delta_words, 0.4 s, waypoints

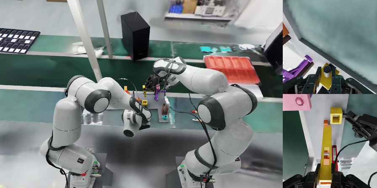R 48 949 647, -61 79 -3, 4 0 -100, 24. L 56 1143 570, 32 55 77, -84 55 -4, 24. Camera 1185, 2 85 53, 100 -2 0

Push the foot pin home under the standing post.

R right 0 close 23 L down 1 tipnear 1 tipleft 1 open 1
